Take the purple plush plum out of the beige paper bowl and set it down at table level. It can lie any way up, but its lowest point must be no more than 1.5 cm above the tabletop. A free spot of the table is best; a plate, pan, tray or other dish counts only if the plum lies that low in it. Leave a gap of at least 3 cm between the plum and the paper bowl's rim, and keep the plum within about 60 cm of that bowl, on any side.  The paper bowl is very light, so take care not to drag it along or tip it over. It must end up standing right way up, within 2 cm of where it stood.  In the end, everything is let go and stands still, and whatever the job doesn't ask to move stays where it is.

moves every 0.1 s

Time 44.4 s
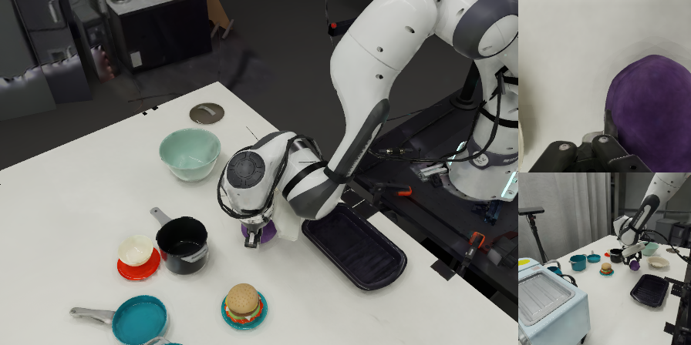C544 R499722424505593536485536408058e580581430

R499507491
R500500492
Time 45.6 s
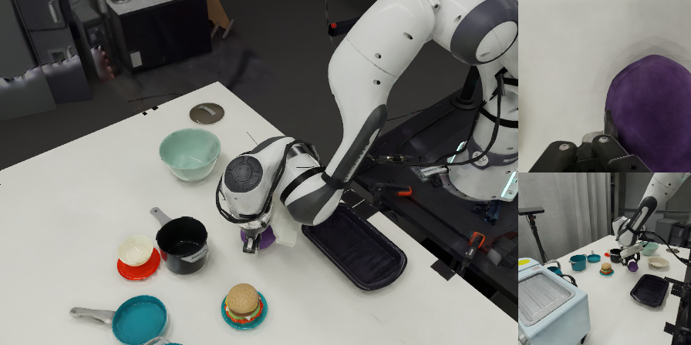C544 R499723421506594534483534408058e579582429

R501499503
R501499503
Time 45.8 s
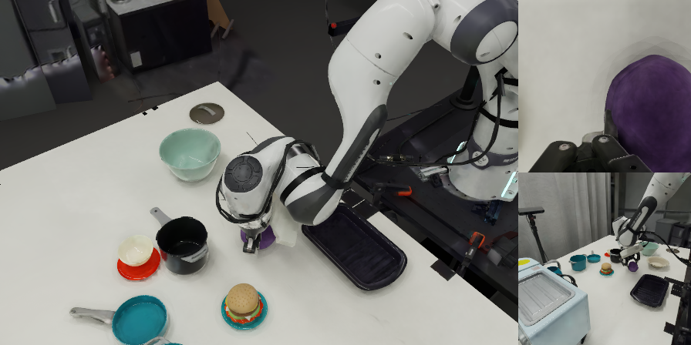C544 R499723421506594534483534408058e579582429

R501499503
R501499502
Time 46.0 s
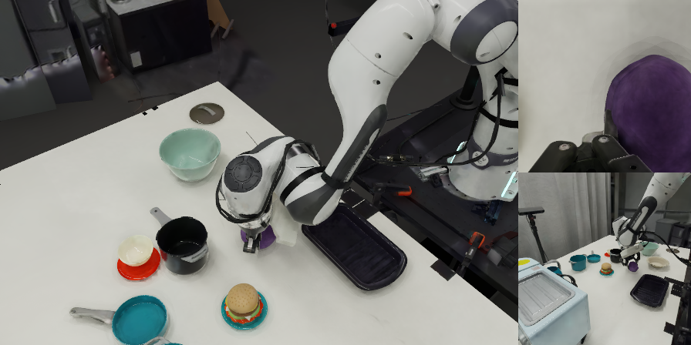C544 R499723421506594534484535408058e579582429

hold
hold
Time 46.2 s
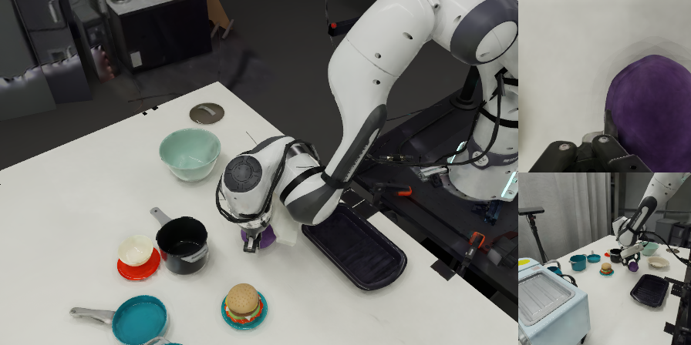C544 R499723422506594534484535408058e579582429

hold
hold
R500499500500500500530
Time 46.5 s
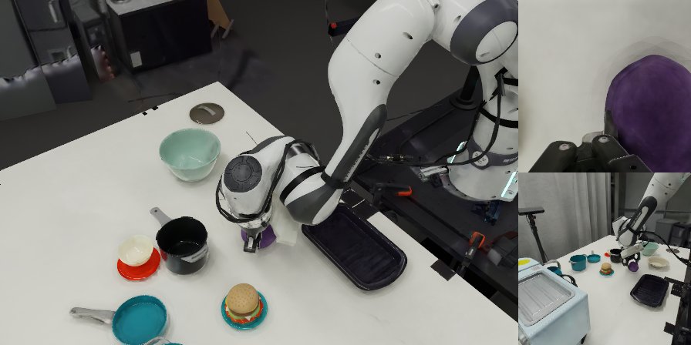C544 R499723422507594534484535408058e579582429

R500499500500500500530
R500499500500500500530
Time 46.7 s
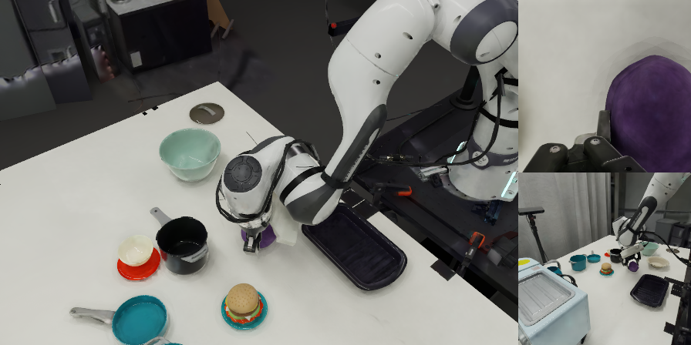C544 R499723422507594534484535408065e579582429

R499499499499500500522
R499491497499500500513
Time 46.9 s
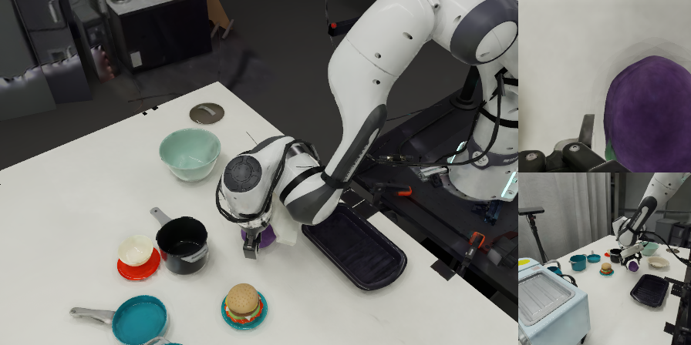C544 R499723422507594534484535408086e579582429

R498484494
R498470490
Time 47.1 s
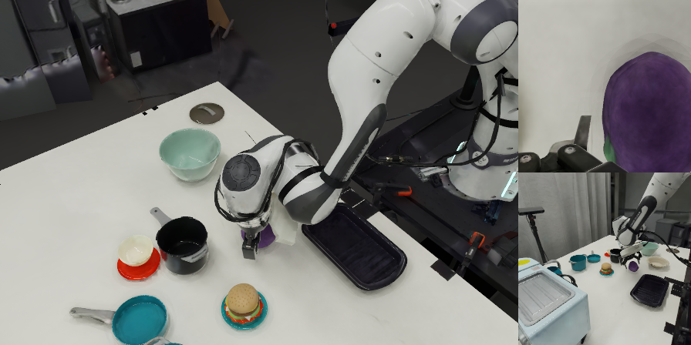C544 R498721421507594534484535408088e579582429

R499457485
R499451483
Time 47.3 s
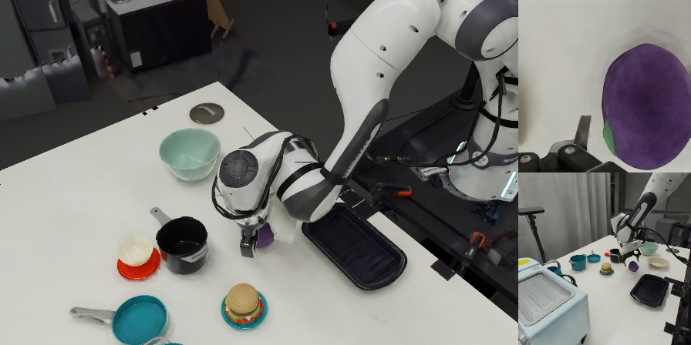C544 R498718420507594534484535408088e580581429

R500450483
R502459487
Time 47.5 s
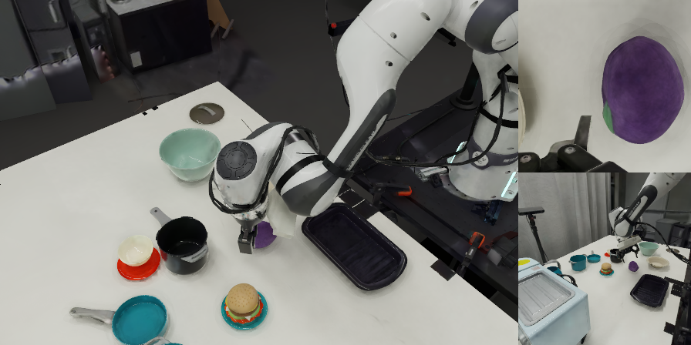C544 R497709416507594534484535408088e583577429

R503469491
R503482495
